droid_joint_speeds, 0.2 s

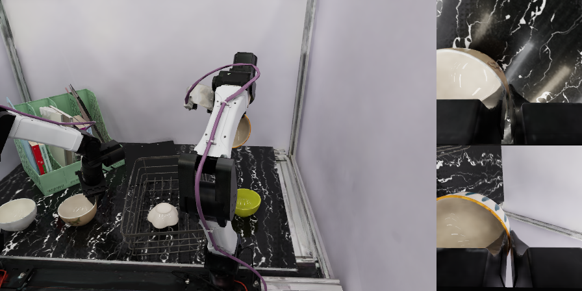R joints -13 65 87 -59 -29 -96, 310 -320 376, 79 32 -53, 57 -4 82, 5. L joints -41 105 70 -52 -26 -73, 277 127 53, 33 30 -89, 55 -83 -8, 6. Camera -547 -319 732, 87 4 -48, 4 -100 0

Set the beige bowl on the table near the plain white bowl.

[0.00, 0.00, 0.00, 0.00, 0.00, 0.00, 1.00, 0.00, 0.01, 0.01, -0.01, 0.01, 0.01, 1.00]
